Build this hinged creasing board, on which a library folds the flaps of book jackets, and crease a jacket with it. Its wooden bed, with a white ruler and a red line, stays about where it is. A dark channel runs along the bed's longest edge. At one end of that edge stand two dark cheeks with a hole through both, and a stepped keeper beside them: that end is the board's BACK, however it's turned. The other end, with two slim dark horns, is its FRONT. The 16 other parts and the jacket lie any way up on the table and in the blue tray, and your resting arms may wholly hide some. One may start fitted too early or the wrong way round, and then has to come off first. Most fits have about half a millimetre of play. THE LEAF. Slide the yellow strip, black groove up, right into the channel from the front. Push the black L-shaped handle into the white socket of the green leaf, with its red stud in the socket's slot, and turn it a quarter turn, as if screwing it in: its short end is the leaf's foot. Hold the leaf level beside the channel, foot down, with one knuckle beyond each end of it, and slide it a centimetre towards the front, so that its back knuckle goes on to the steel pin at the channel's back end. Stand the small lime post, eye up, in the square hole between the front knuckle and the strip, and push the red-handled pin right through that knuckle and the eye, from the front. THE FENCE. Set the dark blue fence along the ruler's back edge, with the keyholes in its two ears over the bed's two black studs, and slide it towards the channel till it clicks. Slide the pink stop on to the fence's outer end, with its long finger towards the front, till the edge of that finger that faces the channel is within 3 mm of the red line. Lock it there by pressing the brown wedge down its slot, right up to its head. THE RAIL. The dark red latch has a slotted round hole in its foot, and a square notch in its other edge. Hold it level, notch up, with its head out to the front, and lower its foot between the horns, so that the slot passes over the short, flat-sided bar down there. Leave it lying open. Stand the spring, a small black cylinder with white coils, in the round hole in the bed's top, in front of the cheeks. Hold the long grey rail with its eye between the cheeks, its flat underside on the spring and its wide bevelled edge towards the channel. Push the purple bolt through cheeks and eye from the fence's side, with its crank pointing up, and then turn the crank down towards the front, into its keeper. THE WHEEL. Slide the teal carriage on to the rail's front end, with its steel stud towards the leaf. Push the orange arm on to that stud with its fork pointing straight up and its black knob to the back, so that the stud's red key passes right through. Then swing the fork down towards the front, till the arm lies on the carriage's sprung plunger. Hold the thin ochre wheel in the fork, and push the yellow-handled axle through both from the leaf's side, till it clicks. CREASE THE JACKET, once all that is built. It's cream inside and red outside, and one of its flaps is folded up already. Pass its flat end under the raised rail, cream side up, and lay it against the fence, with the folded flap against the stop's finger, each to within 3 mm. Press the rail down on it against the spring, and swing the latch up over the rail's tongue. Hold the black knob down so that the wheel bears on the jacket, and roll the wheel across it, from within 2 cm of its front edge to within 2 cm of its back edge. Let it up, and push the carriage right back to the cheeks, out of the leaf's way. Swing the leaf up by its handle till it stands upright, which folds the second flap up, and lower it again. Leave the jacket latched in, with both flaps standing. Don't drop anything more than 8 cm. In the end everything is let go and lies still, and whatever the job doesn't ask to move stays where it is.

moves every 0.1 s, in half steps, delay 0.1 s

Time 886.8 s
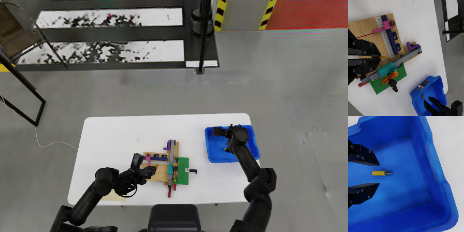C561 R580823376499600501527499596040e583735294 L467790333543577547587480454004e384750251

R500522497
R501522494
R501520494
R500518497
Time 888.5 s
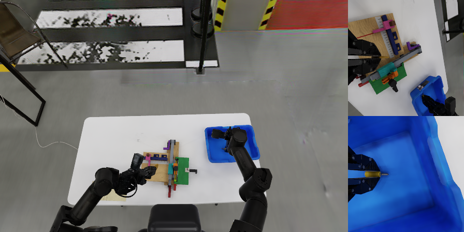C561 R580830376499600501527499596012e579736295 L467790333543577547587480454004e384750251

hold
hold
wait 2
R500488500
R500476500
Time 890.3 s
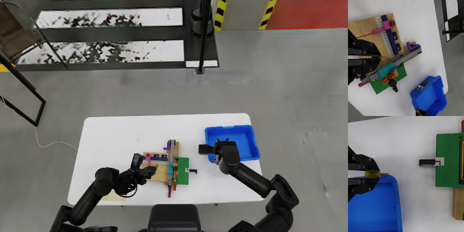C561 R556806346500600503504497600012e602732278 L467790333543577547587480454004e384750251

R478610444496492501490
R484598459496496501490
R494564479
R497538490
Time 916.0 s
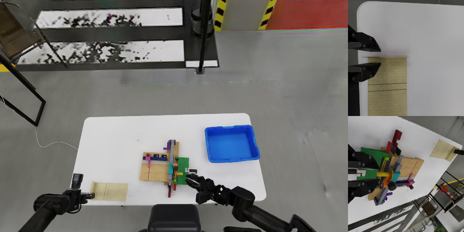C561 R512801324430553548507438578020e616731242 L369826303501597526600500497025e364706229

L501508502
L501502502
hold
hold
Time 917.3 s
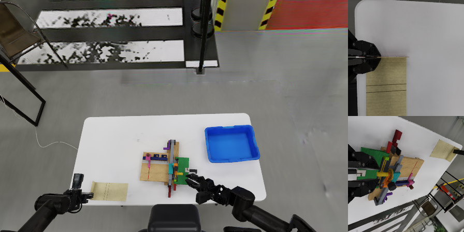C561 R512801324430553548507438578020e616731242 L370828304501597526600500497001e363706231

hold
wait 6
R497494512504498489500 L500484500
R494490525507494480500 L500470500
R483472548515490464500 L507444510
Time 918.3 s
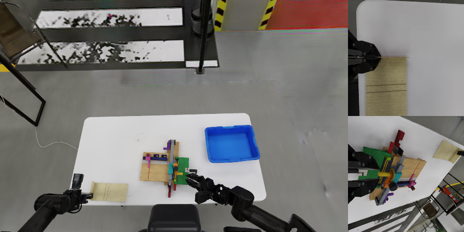C561 R512801325433556548503437577020e615733243 L370826303501597525600500497001e363706229

R478466564520486450500 L516426515
R467452573523482447500 L561430537
R468454574523482447500 L595444553503498500500
R470458576523484447500 L623460560
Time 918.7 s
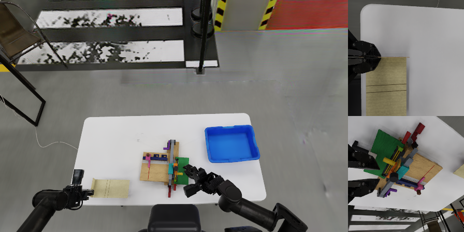C561 R509796337452572550470433568020e608741255 L377814307500597525600500499001e364706228

R471462575523484447500 L626472560500498500500e493474593
R478470557519486458500 L631482556e499474608
R484478542513490470500 L630490552500500500500
R494492522506496485500 L630498549
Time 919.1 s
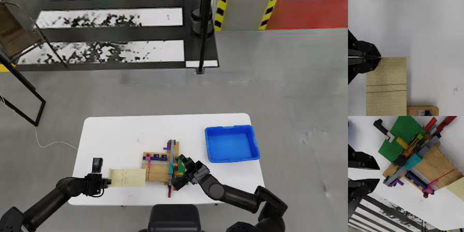C561 R505789349471577557442439554020e597745271 L402808320499597526600501502001e363702247

R496496508 L629504550500498500500
L602524538
L574542524
L534542509
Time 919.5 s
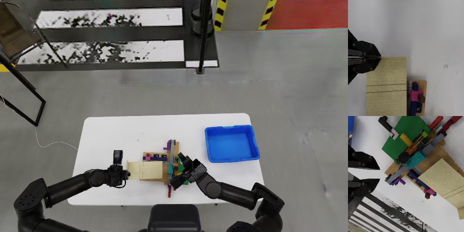C561 R504788351474577558439440552020e595745274 L425810330499596527600500503001e369702269

L514534499
L503520498
L500508497
hold
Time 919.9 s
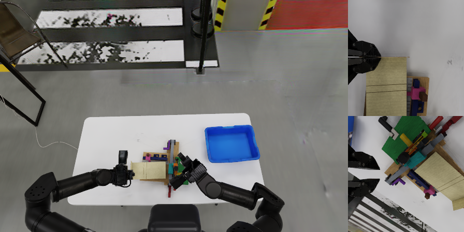C561 R504788351474577558439440552020e595745274 L428815331498597526600501503001e372704275

hold
L504506499
L508510501
L508508501
L503506500
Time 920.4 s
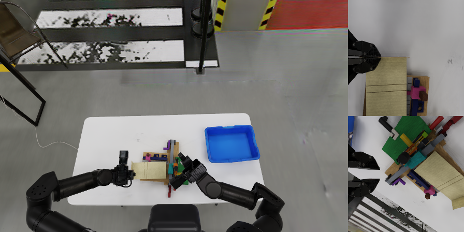C561 R504788351474577558439440552020e595745274 L429816332498596526600501503001e372705276

hold
hold
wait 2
L504500499497500500500
L507500500
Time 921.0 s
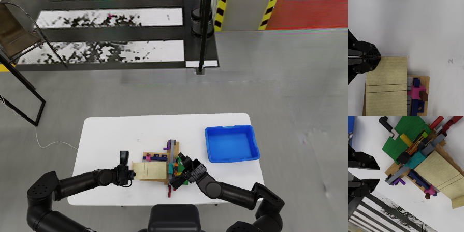C561 R504788351474577558439440552020e595745274 L430817331499597526600501503001e373705277

L511500502
L512498503
L517498502
L518498501
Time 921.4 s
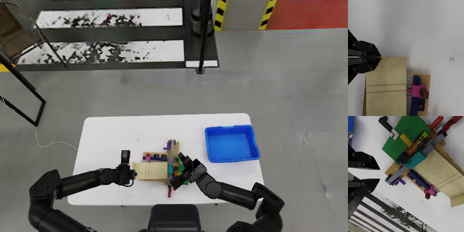C561 R504788351474577558439440552020e595745274 L431817332498597525600501503001e374705278

L519498498
L517498500
L517498500
L513498500
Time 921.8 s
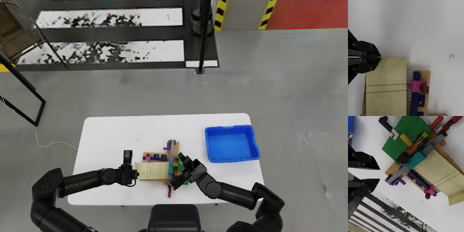C561 R504788351474577558439440552020e595745274 L435817332498597525600501503001e375706280

L510498500
L511498502
L508498501
L504498499
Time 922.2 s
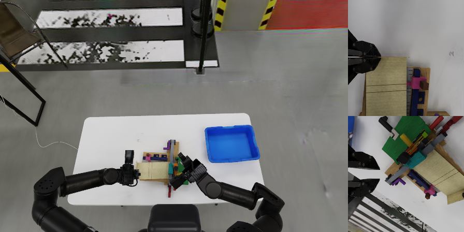C561 R504789351474577558439440552020e595745274 L436817332498597525600501503001e376706281

hold
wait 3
L513500500
L523500500
L537500499
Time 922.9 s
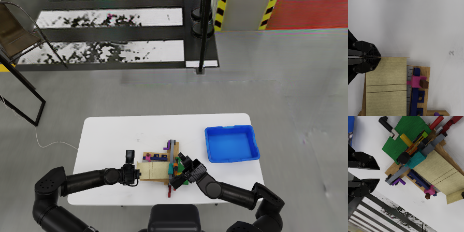C561 R504789351474577558439440552020e595745274 L438817332498597525600501504001e377706282

L543500500
L553500500
L554500502
L548498501
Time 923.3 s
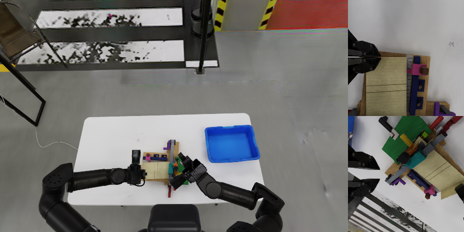C561 R504789351474577558439440552020e595745274 L447817332498597525600501504001e381708287

L528500501
L521500504502504499500
L520502507
L523500507500506500500
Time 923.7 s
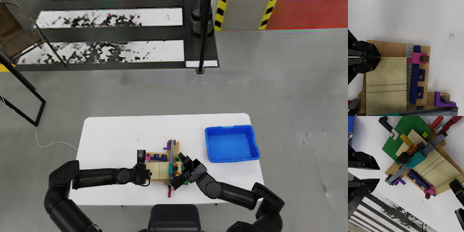C561 R504789351474577558439440552020e595745274 L453817332499597525600500502001e384709291

L519500505
L511500504500504500500e504510502
L504502509502508499500e500508497
L501504512502512499500
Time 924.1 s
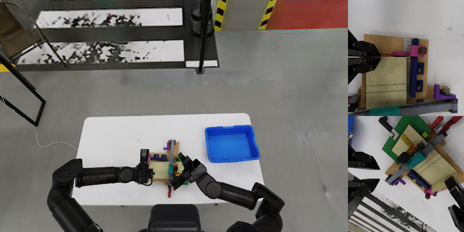C561 R504789351474577558439440552020e595745274 L456817333500597525600500499001e386710293

L497506512500508500500
L494508512
L495506506
L498504501
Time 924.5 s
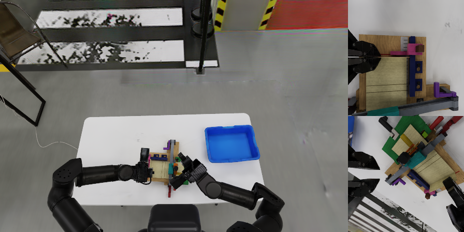C561 R504789351474577558439440552020e595745274 L456818335502597525600500495001e387710293

hold
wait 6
L497500502
L495502506
L493500508
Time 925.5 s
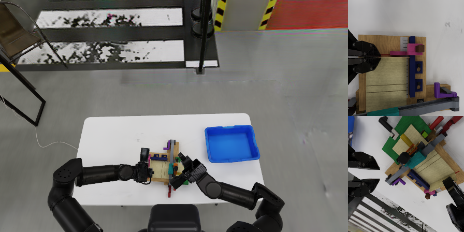C561 R504789351474577558439440552020e595745274 L455819335502597525600500494001e387710293

L493500508501498502500
L495500504
L497500502
hold
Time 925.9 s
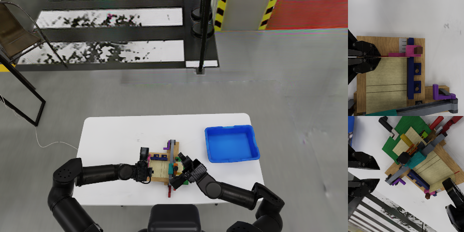C561 R504789351474577558439440552020e595745274 L455819336501597525600500495001e387710293

hold
L500500500500500500514
L500500500500500500508
L500500500500500500506
hold
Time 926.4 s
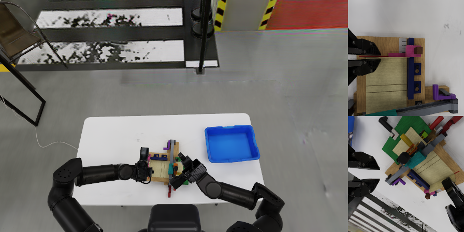C561 R504789351474577558439440552020e595745274 L455819336501597525600500495007e387710293

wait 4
L500492497
L501482494
L501468494
L501458494
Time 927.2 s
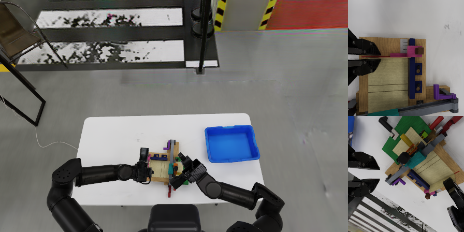C561 R504789351474577558439440552020e595745274 L454817335501597525600501495007e386709292

L501448492
L503442488
L504460495
L504484502
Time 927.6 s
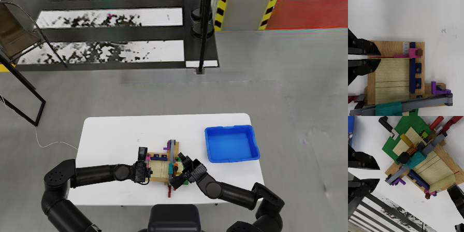C561 R504789351474577558439440552020e595745274 L454808333501597525600501495007e383706290

L501496502
hold
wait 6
R492496483494492499514 L518498511493500500531
R485492464490486500514 L539494521488500501531
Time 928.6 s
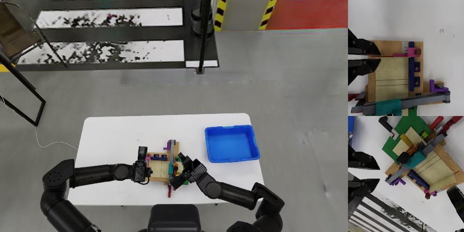C561 R504789350473578557439441552021e595745275 L455807333501597524600500495010e385705291

R472496431485470494511 L576486550481500502524
R462510401480458487500 L601484564470500503509
R458528391481454479500 L616478583470498503500
R458544391484454472500 L611480584470496503500e665532565
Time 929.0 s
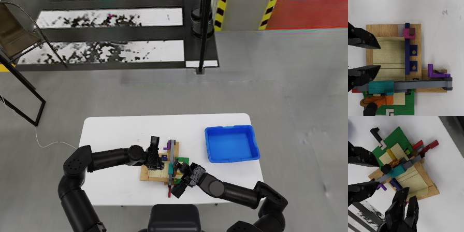C561 R498791335469586540424452544033e596742276 L471805340500600505600501494037e403705304

R455552394487456467500 L592494568474498502500e650552539
R457556397491460462500 L579510548477496500500
R458568401496464458500 L541520524487496500500
R460578405500466457500 L511520512
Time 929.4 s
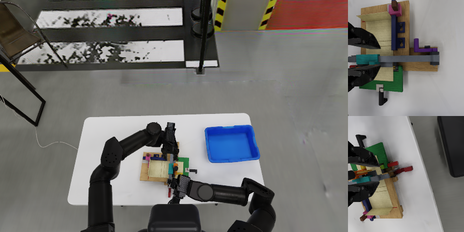C561 R491801314483595525405478522034e586746282 L489803352498599488600501494037e431711313

R469578426501474464500 L494516502e500530493
R477572447502482473500 L500508497e498530494
R492550476502492486500 L506504495
R496532488499496496500e488494511
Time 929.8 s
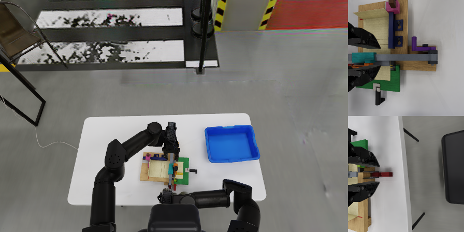C561 R486815302501597526400499507034e571752285 L489805352498599487600501495037e434715312

R499512498e498488514 L497504500
L497504500
R496500498
R496498498
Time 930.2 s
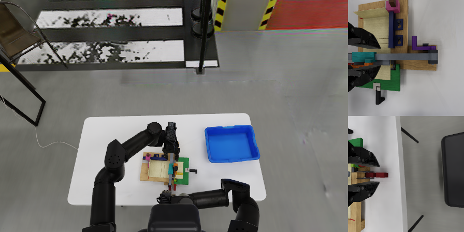C561 R487818301502597526400501506034e570752286 L489805352499599487600501495037e434716312

R496498498
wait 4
R501516504 L502516499
R500528507 L500530497
R505532506 L500532493
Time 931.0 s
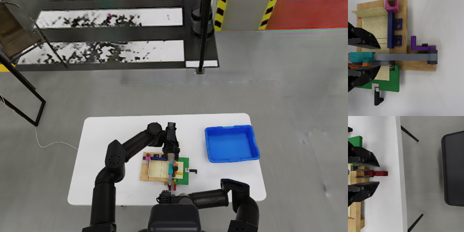C561 R486820302502597526400500506034e570752287 L489807353499599487600501495037e435717312

R502526503 L498526494
R501516502e497492510 L500516497e505520494
R501514502e497490512 L500514497e505520494
R502514506 L506512495
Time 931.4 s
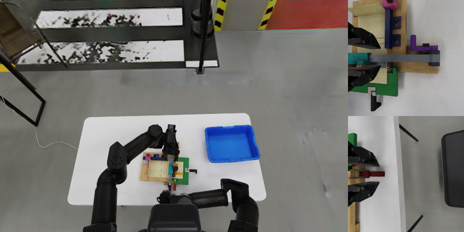C561 R486824303502597526400500506034e570752287 L488812352498599487600502495037e436720311

R504516505 L505512496
R502516506 L503512498
R501516504 L500514497
R501512502 L500510497
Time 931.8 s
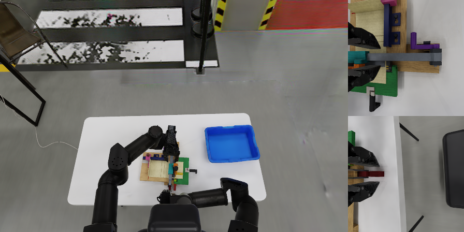C561 R486827304502597526400500506034e569751288 L489814352499599487600501496037e437722311

R502506499e498494507 L499506498
Re499494508
hold
hold
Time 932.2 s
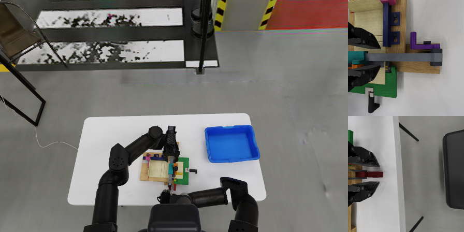C561 R486828304502597526400501506034e569750288 L489815352499599487600501496037e437722310

hold
R500500500500500500466 L502500499501500502463
R500500500500500500466 L502500499501500502463
R499500498500500500475 L499500498500500500472
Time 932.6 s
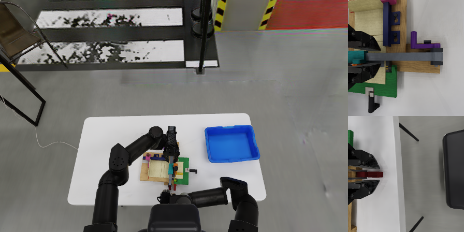C561 R486828304502597526400501506019e569750288 L489815351498599487600501495023e437722310

R500500500500500500487 L500500500500500500483
R500500500500500500487 L500500500500500500483
R500500500500500500487 L500500500500500500483
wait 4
R500500500488500501505 L500504500506500501490
R499498498476500501500 L500508500512500499490
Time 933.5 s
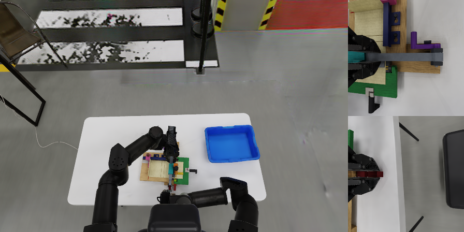C561 R486828304502597524400500506014e569750289 L489816351498599488600501495018e436722310

R498498501477500503500 L499512498515502496490
R500498503484500502500 L499512498518502497490
R500498503484500502500 L500512500513502498490
R501494504483500500500 L500514500508502497490
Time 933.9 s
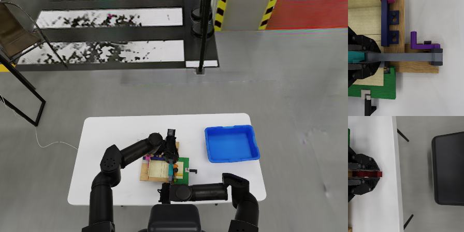C561 R486827304501600510400500506014e569748291 L489818351499600498600501495018e428723309

R501492504480500500500 L500514500
R499490506477500503500 L502514499
R500490507471500502500e491476524 L502510499
R500488507467500503500e482476526 L502510499
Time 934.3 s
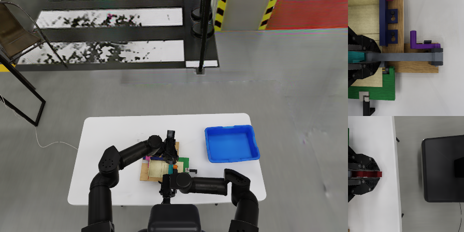C561 R486826304500600493400500506014e568745294 L489820351500600500600500494018e426724309

R500486510468500501500 L502510499
R500484513471500502500 L502510499
R499484516490500500500 L502510499
R500482517507500500500 L502510499
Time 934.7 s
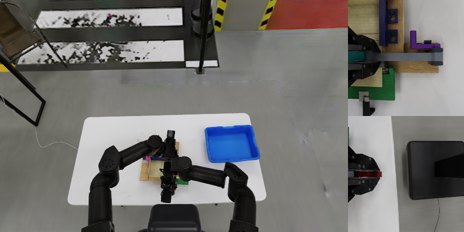C561 R486823305499596473400500506014e565741298 L489820351500600500600500494018e426724309

R500486513507500500500 L502510499
R499484516508500501500 L500510497
R499484518510502500500 L500510497
R499484518510502500500 L500510497
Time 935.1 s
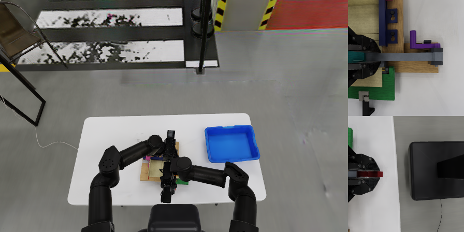C561 R487822306500597477400501505014e566741298 L489820351501600500600499494018e426724309

R499486521508500501500e506482511 L500510497
R499486521511500502500e507480512 L500510497
R500488520510500500500 L500510497
R499492516507502500500 L500510497
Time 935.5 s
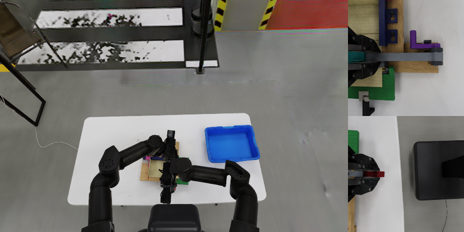C561 R487820308500598482400501505014e567738299 L489820351501600500600499494018e426724309

R498496511 L500510497
R499498508 L500510497
R499498508 L500510497
R499498508 L500510497
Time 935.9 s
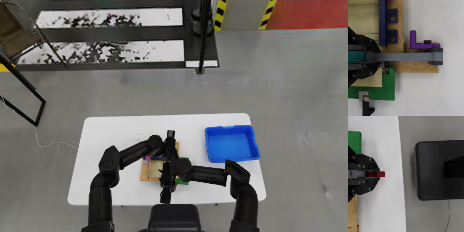C561 R487819309500599484400501506014e567738300 L489820351501600500600499494018e426724309

R500498507 L500510497
R500498507 L500510497
R499498506 L500510497
R499500506 L500510497
R499500506 L500510497
R499500506 L500510497
R501500504 L500510497
R501500504 L500510497
R499500506 L500510497
R499500506 L500510497
R499500506 L500510497
R501500504 L500510497
R501500504 L500510497
R500496513506500501500 L500510497
R500492520510500500500 L500510497
R501492524514500499500 L500510497
R501492524516500501500 L500510497
R501496522513502500500 L500510497
